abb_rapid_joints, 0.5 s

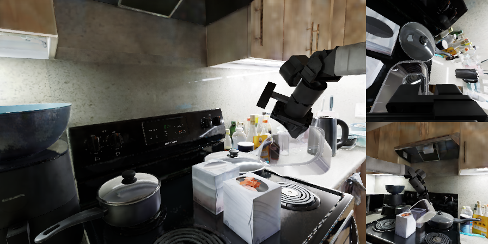R joints -33 102 103 -48 7 -47, 356 -296 225, 51 -48 -72, 3 -82 57, 5. Camera 205 351 372, 70 -70 -15, -71 -70 -5
MoveAbsJ [-33.2,101.7,103.0,-47.6,6.9,-47.1], vmax, fine, tool0;
g_MoveTo 5.2;

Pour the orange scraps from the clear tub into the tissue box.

MoveAbsJ [-47.4,105.1,97.0,-36.5,-17.8,-31.9], vmax, fine, tool0;
g_MoveTo 0.0;
